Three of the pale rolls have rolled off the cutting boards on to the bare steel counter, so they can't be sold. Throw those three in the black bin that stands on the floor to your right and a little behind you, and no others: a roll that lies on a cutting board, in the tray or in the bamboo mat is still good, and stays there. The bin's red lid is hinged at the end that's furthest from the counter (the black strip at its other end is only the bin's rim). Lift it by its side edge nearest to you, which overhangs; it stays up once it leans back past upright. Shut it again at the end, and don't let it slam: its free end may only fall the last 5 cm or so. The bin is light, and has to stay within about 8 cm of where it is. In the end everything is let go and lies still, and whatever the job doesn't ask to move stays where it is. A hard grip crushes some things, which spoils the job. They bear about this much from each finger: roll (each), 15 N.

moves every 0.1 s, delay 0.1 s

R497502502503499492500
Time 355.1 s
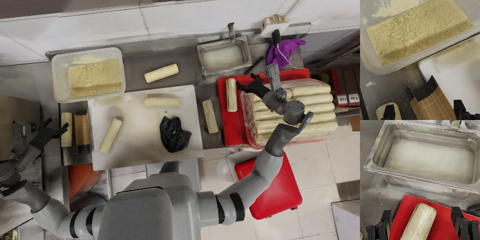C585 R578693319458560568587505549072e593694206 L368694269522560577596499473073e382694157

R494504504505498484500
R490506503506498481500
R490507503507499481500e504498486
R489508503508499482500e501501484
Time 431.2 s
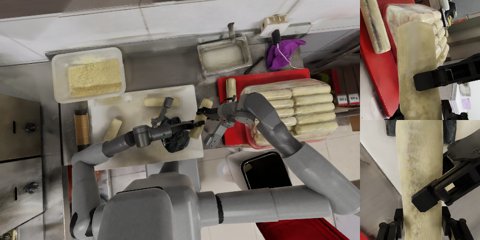C585 R529691276459591503415461534044e607619214 L528690268593529525534408482043e397697223

R499500500500500500495
R499500500500500500495
R499500500500500500507 L500500500500500500530
L500500500500500500530
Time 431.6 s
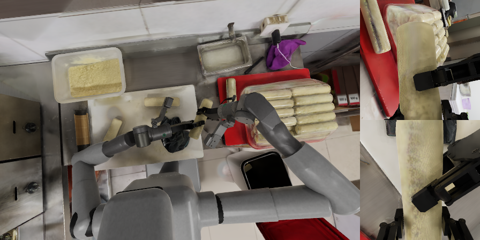C585 R529692276459591503415461534044e607619214 L528689268593529525533407482051e397697223

L500501501500499500521
L500501501500499500505
hold
hold
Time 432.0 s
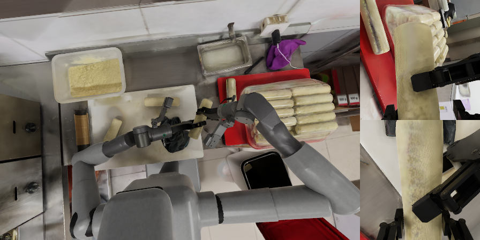C585 R529691276459591503415461534044e608621213 L528690268593528525533407482071e397697223

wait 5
R514504504501500501500
R528509508501500502500
R533511512500502503500
R519511514502503510500
R507512516505504517500
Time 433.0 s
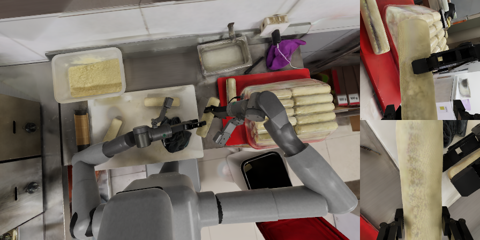C585 R539696280455589505417456534044e611635209 L528690268592528525533407482071e397697223

R499511514506506521500
R497509514506506521500
R497504511507507520500
R503503508507509518500
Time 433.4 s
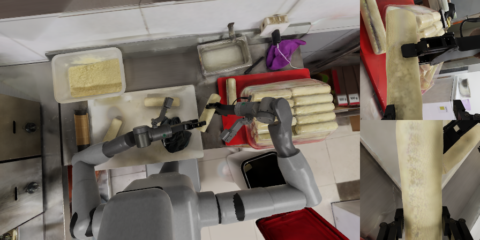C585 R539700285433573517435432535044e611662200 L528690268592528526534408482072e397697223

R509499501506512518500e485541461
R513495495505513518500e484530456
R518491487505513517500
R521490481504513516500
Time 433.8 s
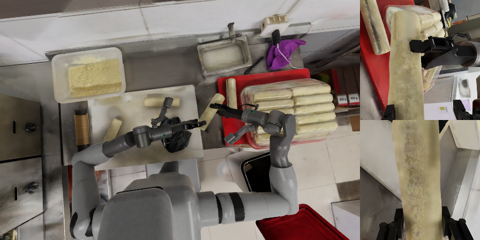C585 R544698283422553534460416537044e604678185 L528690268592529525533407482072e397697223

R523487478503513514500
R524487476503513512500e477505451
R524487476502513511500e479497453
R525488475500512510500
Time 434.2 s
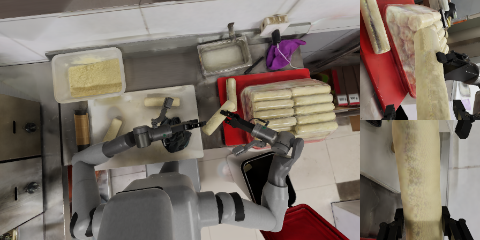C585 R554692275421536550483409539044e594683166 L528690268592529525533407482072e397697223

R523489477500511508500
R523489477500511507500
R524488476499511507500
R525489476498511507500
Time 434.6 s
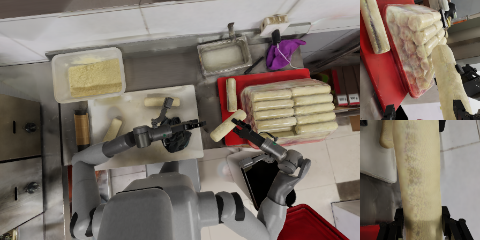C585 R563687266426528562500409541044e586681152 L528690268592529525533407482072e397697223

R526491476497512506500
R527492476497512506500
R528492476497512506500
R529494476496513506500
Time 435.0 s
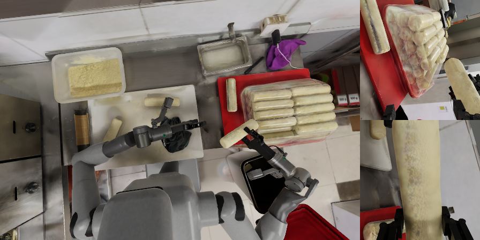C585 R574682256435523572515411543044e578675141 L528690268592528525533407482072e397697223

R529496476496513505500
R529496476496512505500
R530497476496512505500e483481484
R531500476495512505500
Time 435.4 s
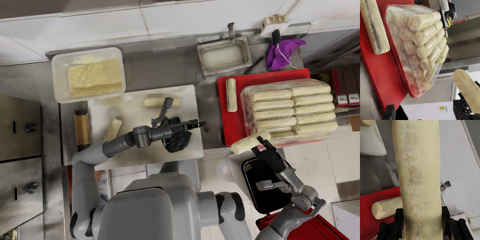C585 R585680247446523581529415543044e571668134 L528690268592528525533407482072e397697223

R530501476495512505500
R530503477495512505500
R531506477495512506500e486496494
R531507477495512506500e488498495
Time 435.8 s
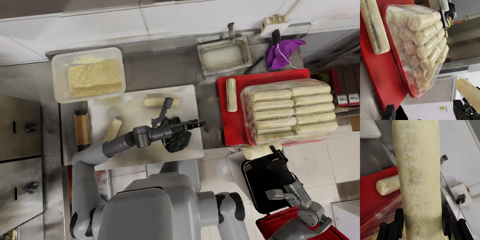C585 R597681238457526587542421544044e566662130 L528690268592528525533407482072e397697223

R530509478495512506500
R528514478494511506500
R527516479494511507500
R526520480494511508500
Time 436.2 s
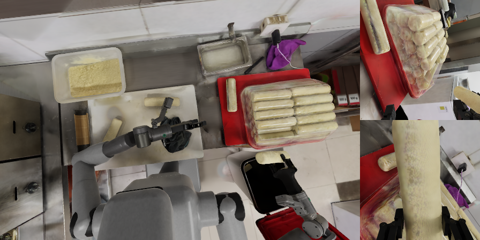C585 R609686230469529591555428542044e563661129 L528690268592528525533407482072e397697223

R524523481494510508500
R523525482493510508500
R522526483493510508500
R521527484493509507500
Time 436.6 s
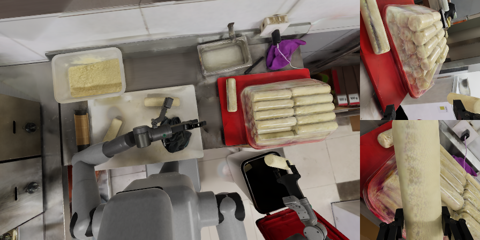C585 R618695223479535591568439540044e563660128 L528690268592528525533407482072e397697223

R520528484493509507500
R519529485493509508500
R518530485493509508500
R517530486493508507500
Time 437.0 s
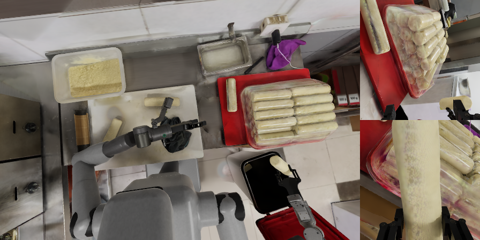C585 R626707216486543589579450536044e564660129 L528690268592528525533407482072e397697223

R516531486493508507500
R516532486493508507500e504510504
R515532486493509507500e503511504
R515531487493509506500
